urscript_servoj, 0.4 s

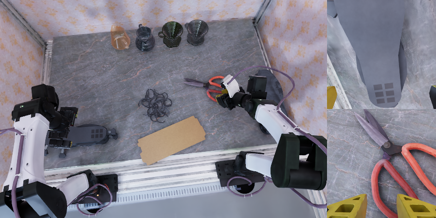R joints -11 78 32 -11 -30 -35, 311 -277 71, 56 40 -72, 56 -83 -3, 28. L joints 13 76 61 -73 -2 -69, 212 348 139, 3 4 -100, 98 -18 2, 93. Camera -4 3 878, 33 -2 -94, -11 -99 -2
servoj([-0.1893, 1.3609, 0.5671, -0.1900, -0.5229, -0.6132]) # right
rq_move(179) # right
servoj([0.2353, 1.3230, 1.0587, -1.2666, -0.0364, -1.2067]) # left
rq_move(0) # left

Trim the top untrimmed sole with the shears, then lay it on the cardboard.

servoj([-0.1570, 1.4132, 0.5028, 0.0045, -0.5716, -0.5871]) # right
rq_move(180) # right
servoj([0.2438, 1.3515, 1.0435, -1.2607, -0.0069, -1.2989]) # left
